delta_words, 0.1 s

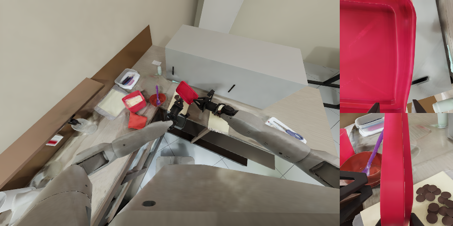R 176 564 373, -76 24 60, 65 24 72, 17. L 74 594 388, 40 10 91, -32 95 3, 25. Base. Camera 741, -1 90 43, 100 1 0

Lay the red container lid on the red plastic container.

R tipaway 0 close 17 L left 19 up 3 near 10 tipnear 2 ccw 1 tipright 3 open 1 B500500500
